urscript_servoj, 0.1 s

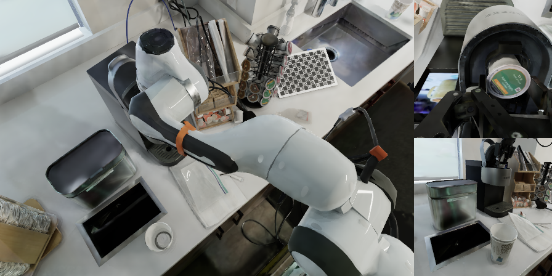R joints 3 16 3 -84 -1 116 -1, 713 65 314, 25 3 -97, -11 99 0, 50. Camera 262 240 1015, 34 -30 -89, -65 -76 0
servoj([0.0441, 0.2802, 0.0562, -1.4687, -0.0163, 2.0208, -0.0209])
rq_move(104)

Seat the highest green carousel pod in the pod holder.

servoj([0.0420, 0.2644, 0.0565, -1.5176, -0.0143, 2.0606, -0.0249])
rq_move(225)
